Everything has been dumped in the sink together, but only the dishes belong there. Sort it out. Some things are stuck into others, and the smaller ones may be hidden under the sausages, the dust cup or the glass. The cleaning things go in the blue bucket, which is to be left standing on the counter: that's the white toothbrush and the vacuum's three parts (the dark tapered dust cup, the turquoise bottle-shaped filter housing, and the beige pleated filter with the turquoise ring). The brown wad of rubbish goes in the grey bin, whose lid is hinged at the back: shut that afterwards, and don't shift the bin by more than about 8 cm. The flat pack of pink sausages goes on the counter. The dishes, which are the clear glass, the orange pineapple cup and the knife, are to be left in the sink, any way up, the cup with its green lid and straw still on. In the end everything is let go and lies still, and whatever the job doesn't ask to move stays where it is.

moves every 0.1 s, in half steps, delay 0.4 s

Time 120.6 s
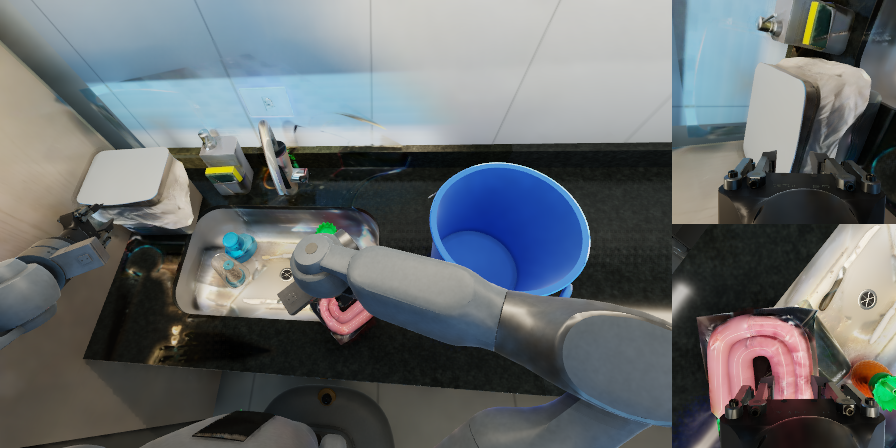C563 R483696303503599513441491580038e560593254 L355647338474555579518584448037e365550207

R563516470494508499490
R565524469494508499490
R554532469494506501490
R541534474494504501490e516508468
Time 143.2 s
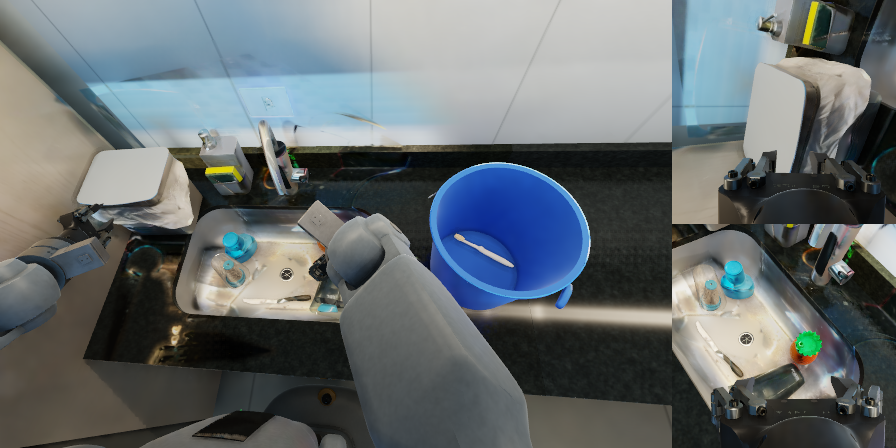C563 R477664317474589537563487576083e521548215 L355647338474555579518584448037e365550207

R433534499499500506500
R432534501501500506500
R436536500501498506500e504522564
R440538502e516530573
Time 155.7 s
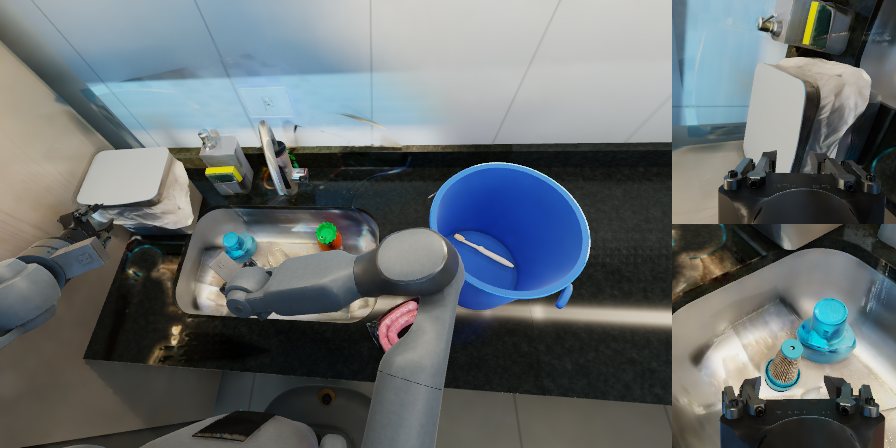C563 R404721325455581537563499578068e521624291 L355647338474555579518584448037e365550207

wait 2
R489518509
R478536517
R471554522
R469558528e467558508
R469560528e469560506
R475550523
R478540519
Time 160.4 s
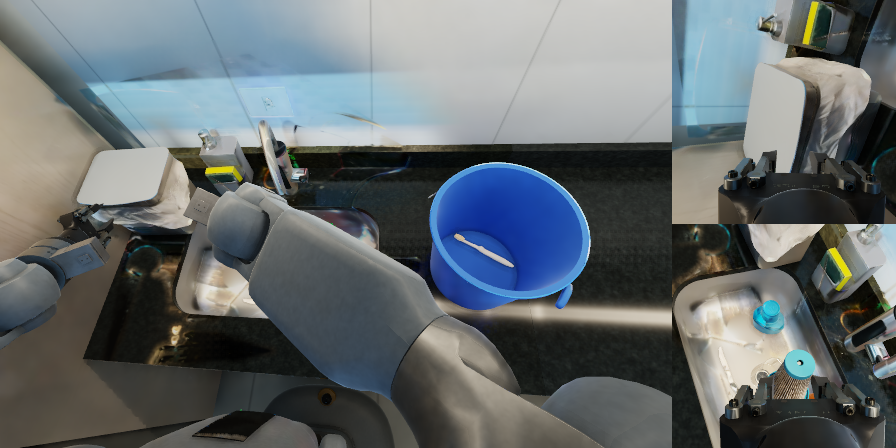C563 R445653322474590536539476589039e527554235 L355647338474555579518584448037e365550207

R568468497503496490490
R566470495501496490490e488490451
R566472497501496490490e471484449
R572474497500496488490
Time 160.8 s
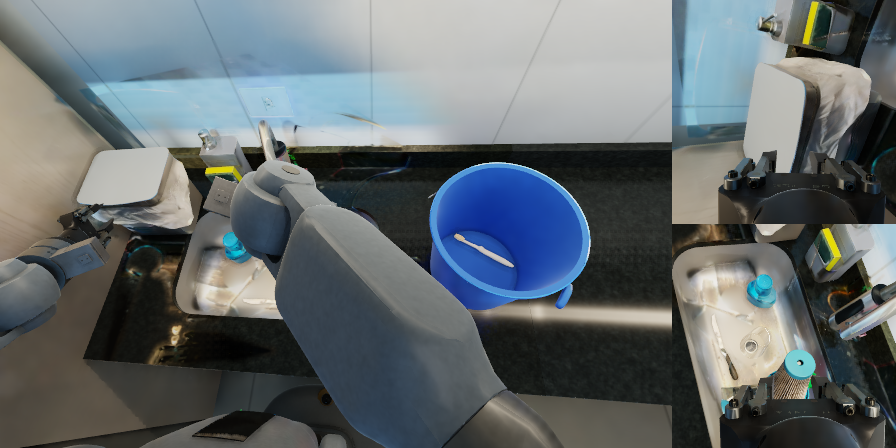C563 R461644320482592535531472591039e527551221 L355647338474555579518584448037e365550207

R572478497499496490490
R568480495499496490490e481494466
R570482495501496490490e475492465
R574482496500496488490
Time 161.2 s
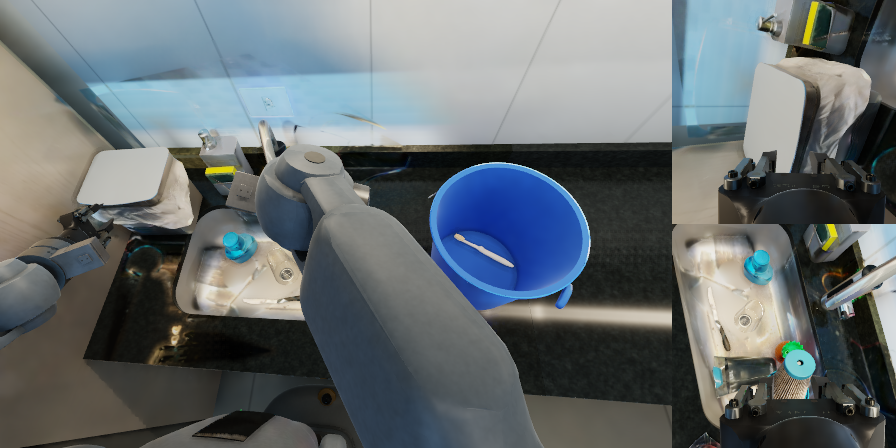C563 R475639319488593534525469592039e525549212 L355647338474555579518584448037e365550207

R574486494499496490490
R572488495499496490490
R570490493499498490490
R570492495499498490490
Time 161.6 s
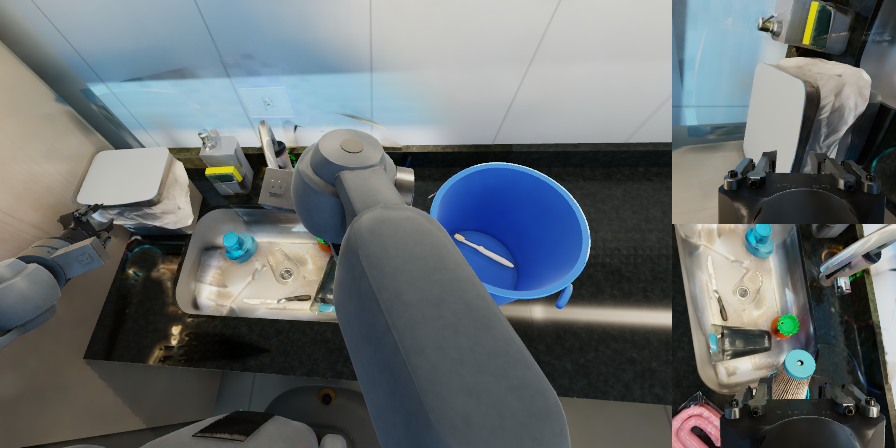C563 R490636317494594533519469593039e524548206 L355647338474555579518584448037e365550207

R572492495497496490490
R570492493497496490490
R570492495499496490490
R572492495499496490490
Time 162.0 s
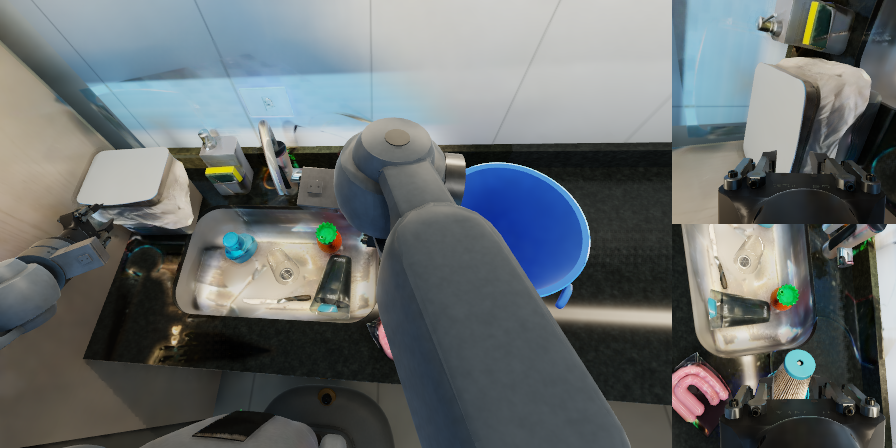C563 R505634315501595531513469594039e526549203 L355647338474555579518584448037e365550207

R572494493499496490490
R570500493497496492490
R570506493496496497490
R568518495494496503490
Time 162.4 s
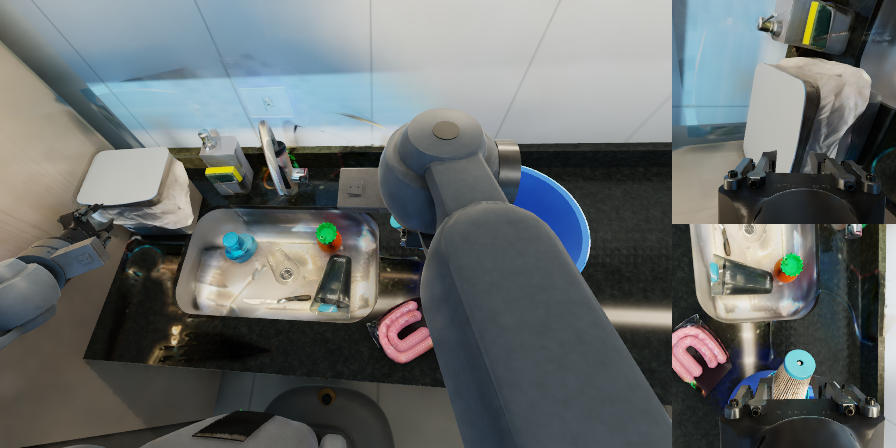C563 R519633314508595529507470595039e528550201 L355647338474555579518584448037e365550207

R564530496493498507490
R554546497490498515490
R546554498488496520490
R536564499489498524490
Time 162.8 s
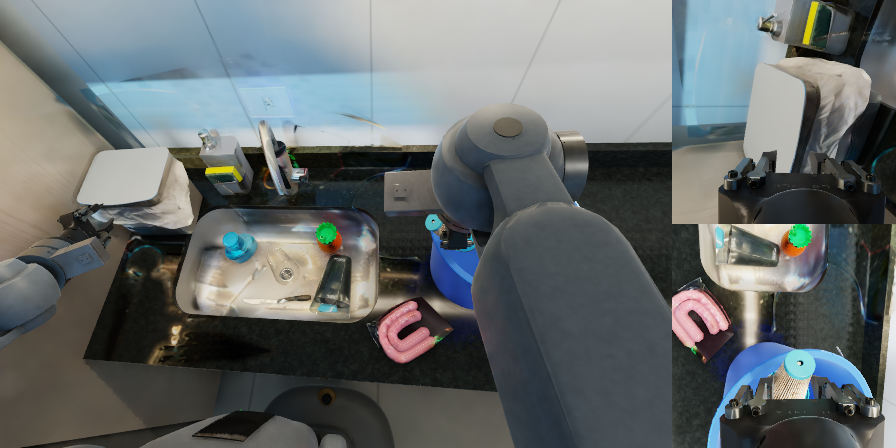C563 R534633312511596527502473596039e532552200 L355647338474555579518584448037e365550207

R526566501490498528490
R520570501488498530490
R519570504488500530490e547536548
R514570502488500530490e541536549
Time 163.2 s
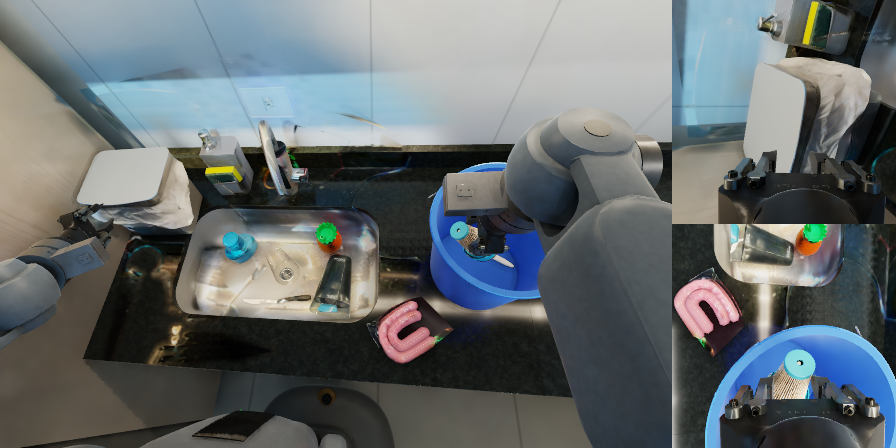C563 R544643311500598520502480598039e542557205 L355647338474555579518584448037e365550207

R516570500488500528490
R514574502491500523490
R512574502492502519490
R508570501492500519490
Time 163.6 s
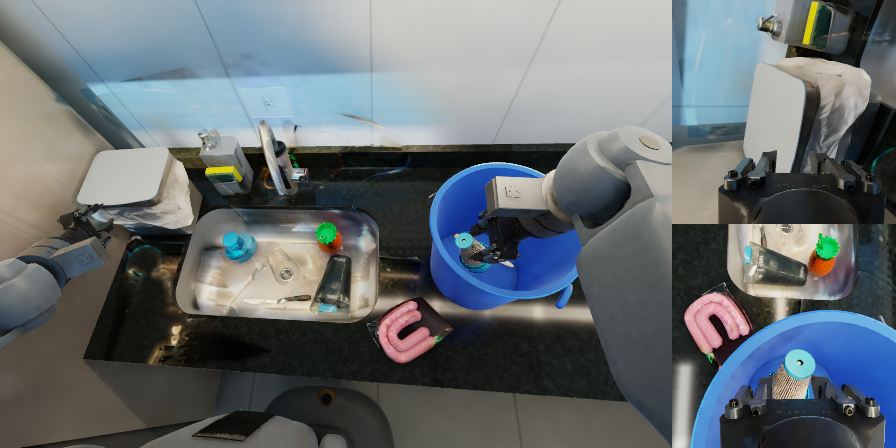C563 R547657311478597512503489599039e553565213 L355647338474555579518584448037e365550207

R504570501494500515490
R504572501495502509490e511524537
R502566502497500506490e506518533
R504546497
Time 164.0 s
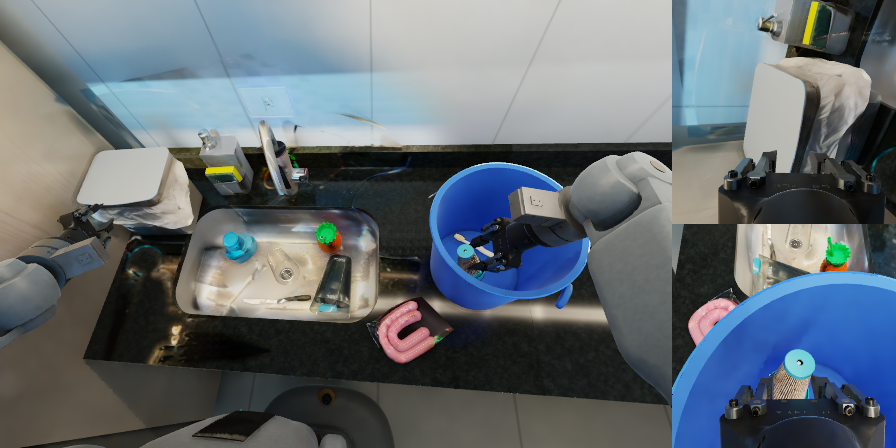C563 R549671311463593505504496600039e561573221 L355647338474555579518584448037e365550207

R502536500
R500536500
R497536496
R496528499
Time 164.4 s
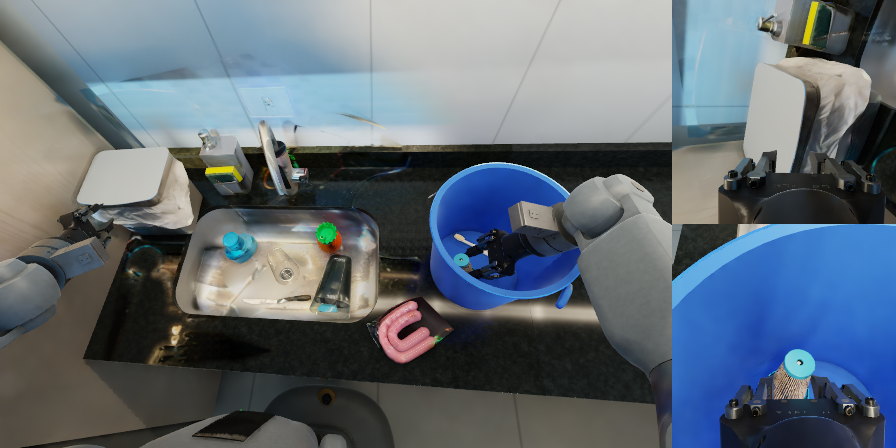C563 R549684311457590502504499600039e564579227 L355647338474555579518584448037e365550207

R498524498
R498514498
R498512498
R498514500
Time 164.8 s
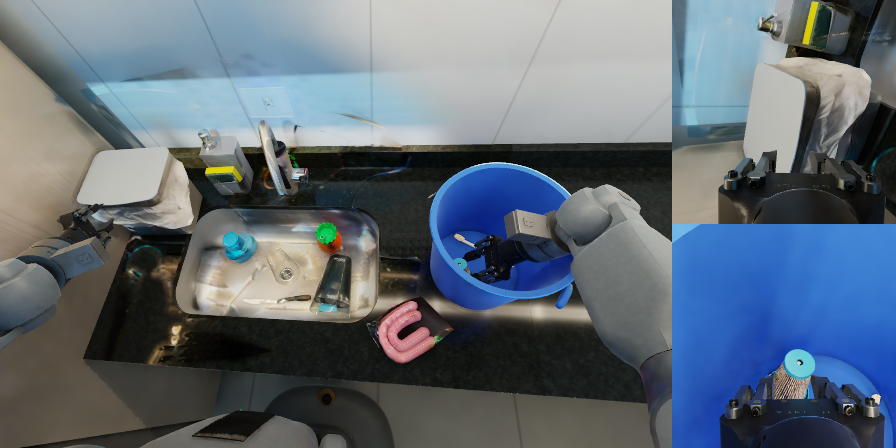C563 R550691311457590502504499600039e565581229 L355647338474555579518584448037e365550207

R498516500
R498516500
R498516500
R498510500
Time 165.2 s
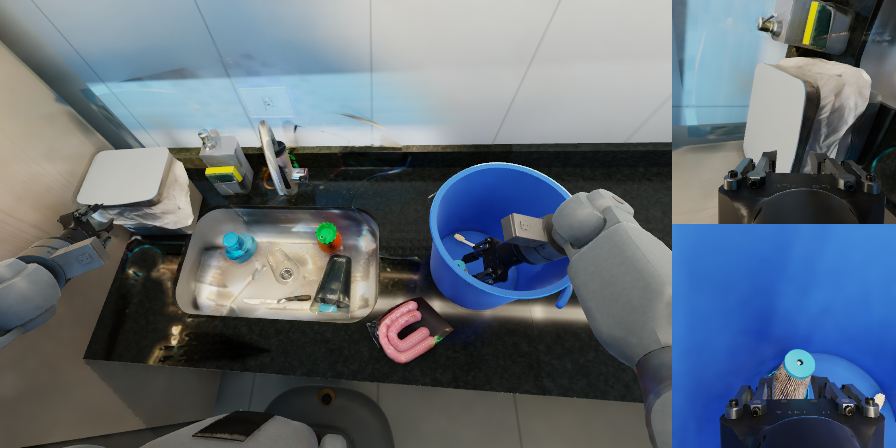C563 R550694311457590502504499600039e565582230 L355647338474555579518584448037e365550207

R498504498500500502517
R498502500500500502517
R500502500500500502515e495498507
R500502500500500502505e495496507
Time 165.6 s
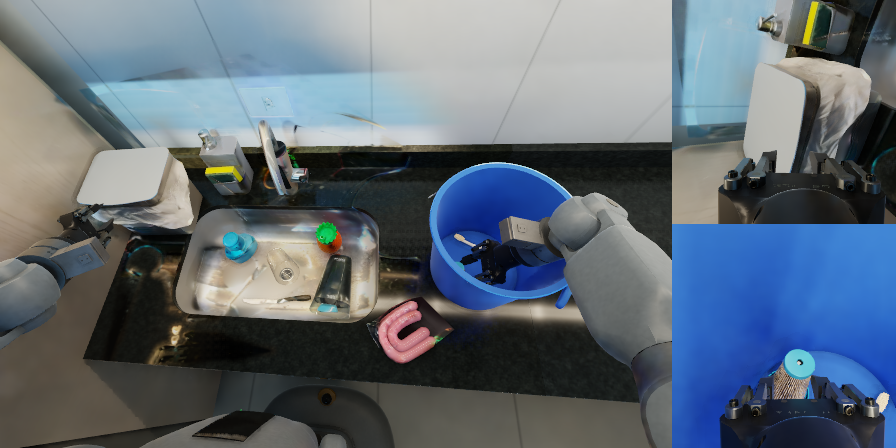C563 R550696311457590502504500600039e566583231 L355647338474555579518584448037e365550207

R502504500
hold
hold
hold
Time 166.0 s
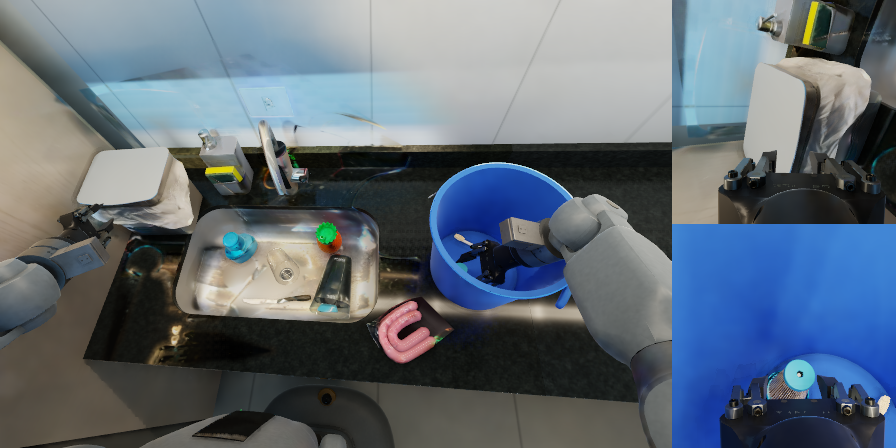C563 R549697311456590502504499600054e566583232 L355647338474555579518584448037e365550207

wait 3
R502456502499500496500
R503412504
R499382510503500494500
R501380508503500492500
R499378508504504487519
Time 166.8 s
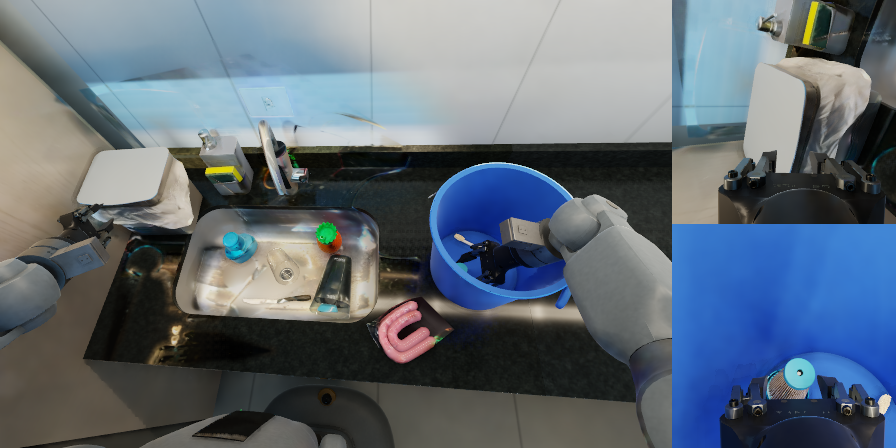C563 R549696310456590502504500600054e565581232 L355647338474555579518584448037e365550207

R497380510508508485519
R491392507512510482513
R488406502512512480500
R468418500512516480500e433442448
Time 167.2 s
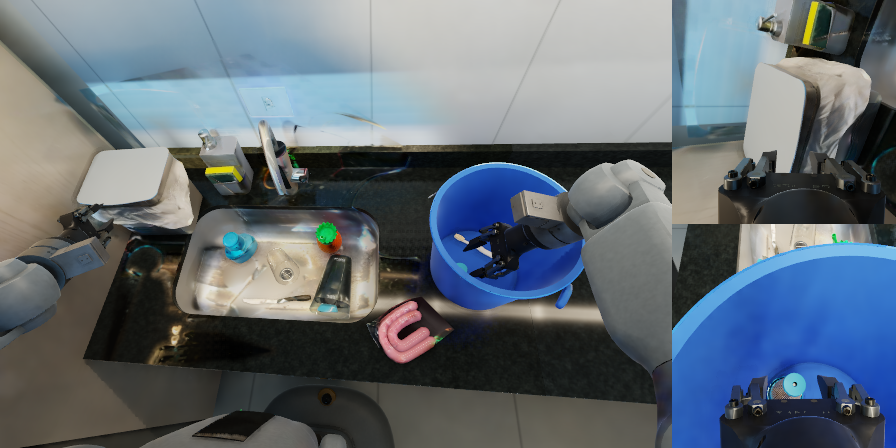C563 R549674311461592502505499600057e559573225 L355647338474555579518584448037e365550207

R452426504514518482500e425444449
R437456500509514489500
R431482499506512497500
R427502499502508502500
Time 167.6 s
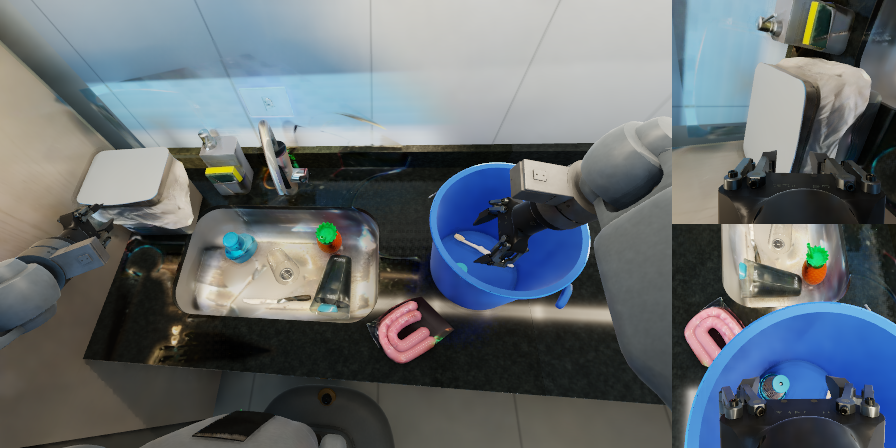C563 R548652313474596513513491599072e550562216 L355647338474555579518584448037e365550207

R428510501503506504500
R428520503503506506500
R428524501501506508500
R429526499499504508500
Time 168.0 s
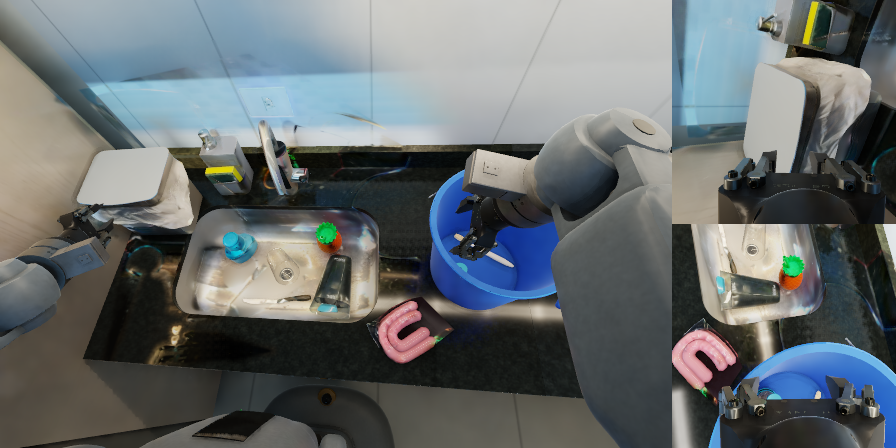C563 R536644315481596522523483596072e539555209 L355647338474555579518584448037e365550207

R432528501499504508500
R432530503501504508500
R432530501501504506500
R432530501499504506500
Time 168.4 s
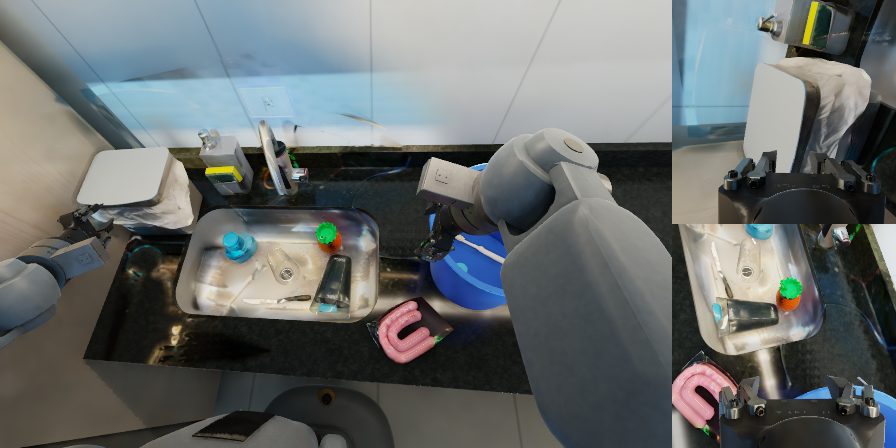C563 R521647316478594525529482594072e536553208 L355647338474555579518584448037e365550207

R430532503499504508500e505504522
R434532505499504508500e509506523
R432532503499504508500
R432532505499504506500
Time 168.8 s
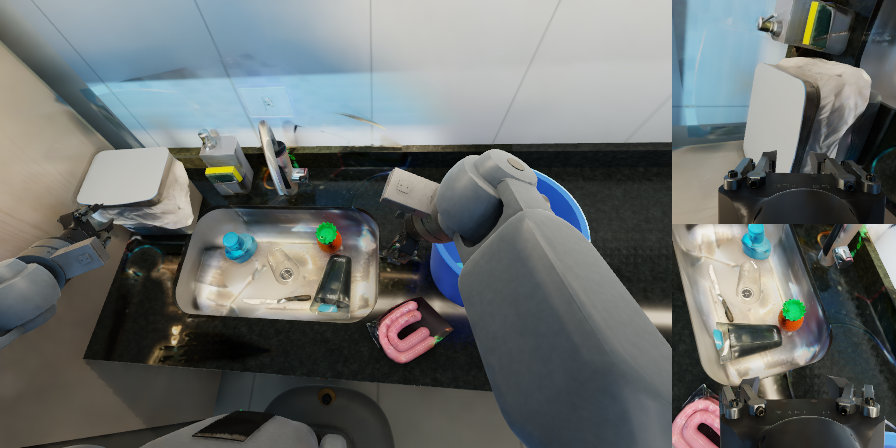C563 R508652318473593527534483593072e535553211 L355647338474555579518584448037e365550207

R434534503499504506500
R434536505499504506500
R436536504499504506500
R436536506499502506500
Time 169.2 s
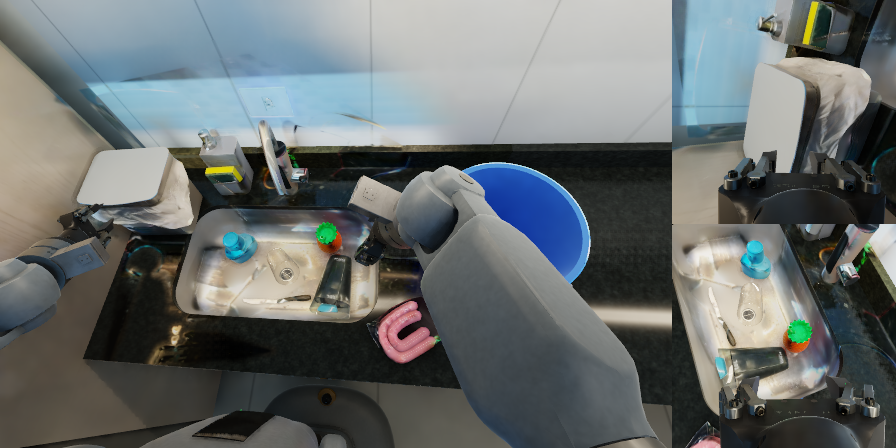C563 R494658320469591529539484591072e535553216 L355647338474555579518584448037e365550207

R436536506499502506500
R435536509501504506500
R435536509501504506500e494510547
R436538506499502506500e495514553
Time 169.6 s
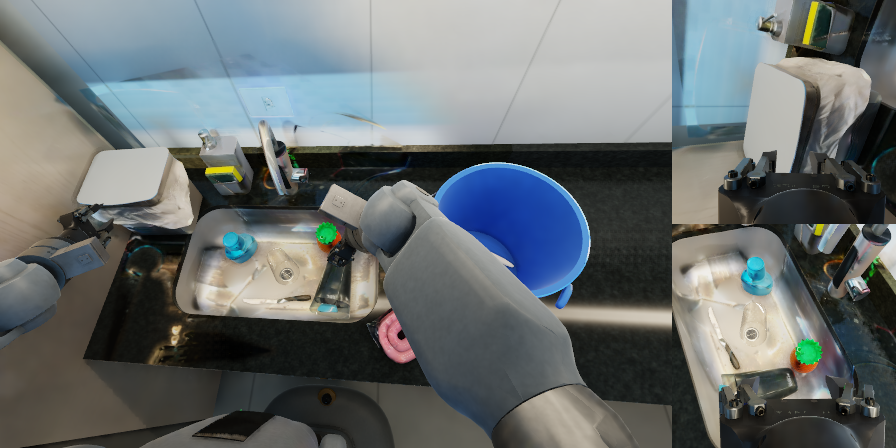C563 R481665323466589530543486589072e532553223 L355647338474555579518584448036e365550207

R437538508499502506500
R437538510499502506500
R437538510499502506500
R439538514501504506500e494526559
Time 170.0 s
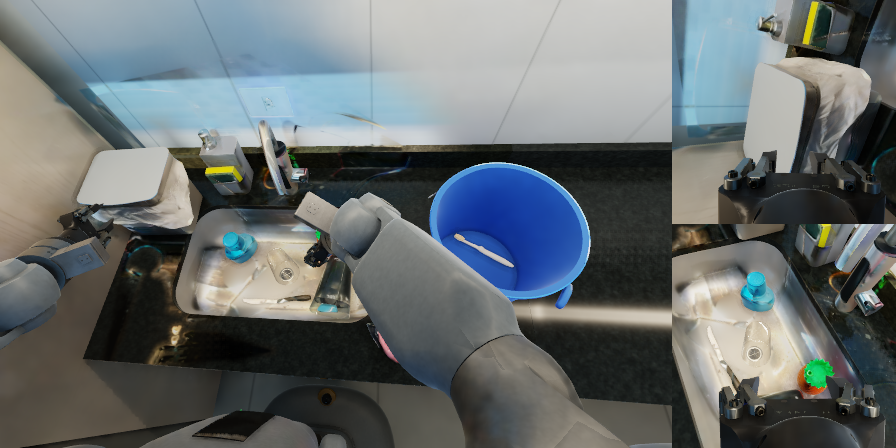C563 R468672326463587533547487588072e529554233 L355647338474555579518584448036e365550207

R439536514501502506500e500532561
R439538512499502508500
R438538518499504508500
R440538516499502506500
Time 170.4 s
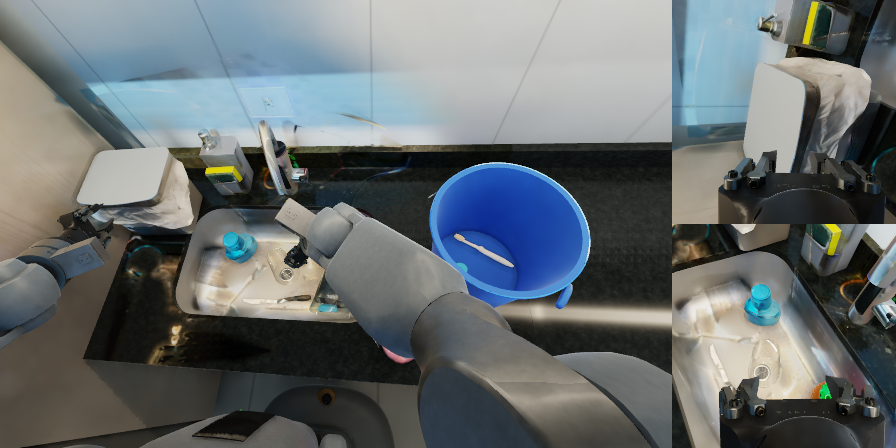C563 R455679329460585534550489586072e525557244 L355647338474555579518584448036e365550207

R440538518501502506500e498548563
R440538520501504506500e506556564
R440540516497502506500
R442538518499502506500
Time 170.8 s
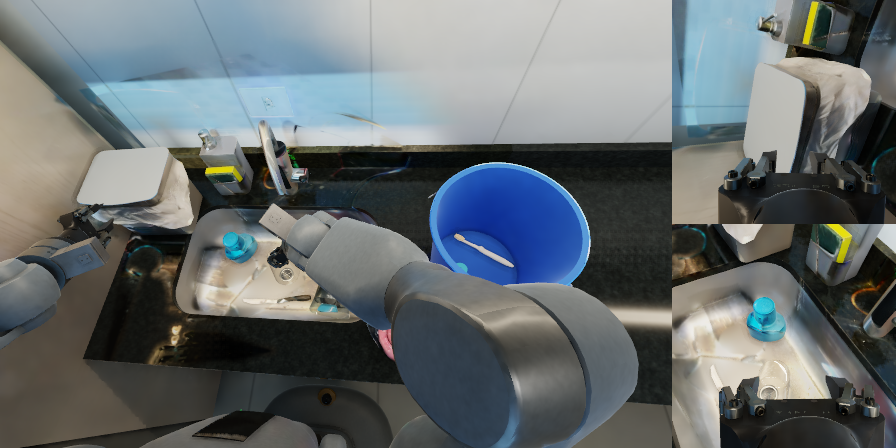C563 R443687332457583535552492585072e523564256 L355647338474555579518584448036e365550207

R440538520501504506500e491558556
R442540518501504506500e501568556
R440538518499502508500
R442538522499502506500
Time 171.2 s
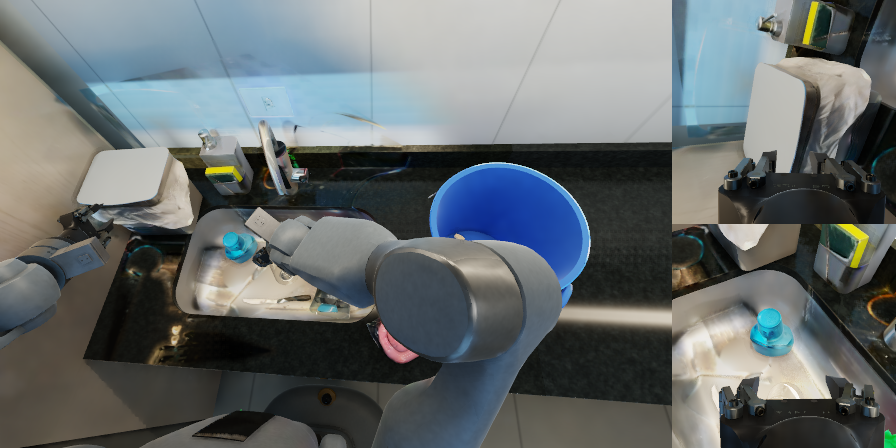C563 R432695336454581536555494583072e521573268 L355647338474555579518584448036e365550207

R448532519501502506500e491564541
R465520513e514562532
R473518510499502504500
R471514512499504504500
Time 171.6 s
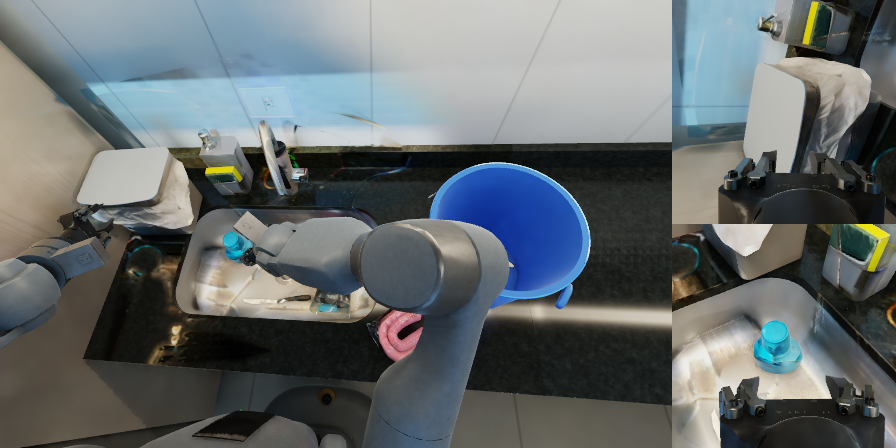C563 R420704340452579537557496582072e518584278 L355647338474555579518584448036e365550207

R473516510e505546520
R477512507e514550518
R485510506499502504500
R491504505
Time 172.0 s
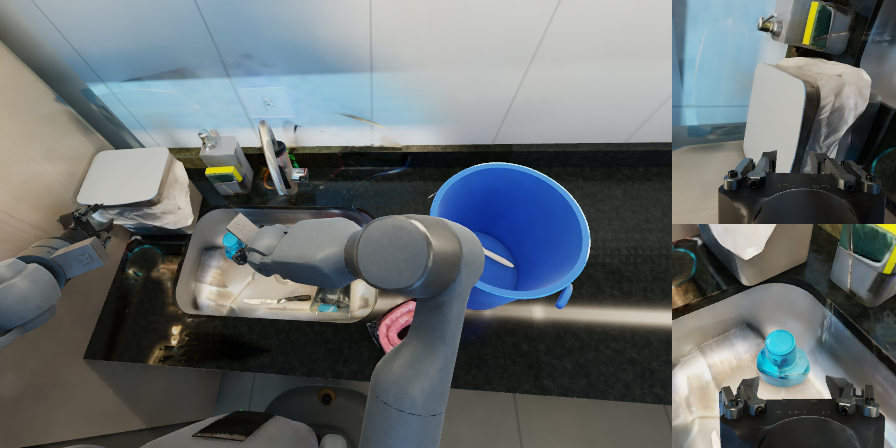C563 R413709343450578538558497581072e517595284 L355647338474555579518584448036e365550207

R493502505
R489502506e513536508
R484504504e517544510
R488506504
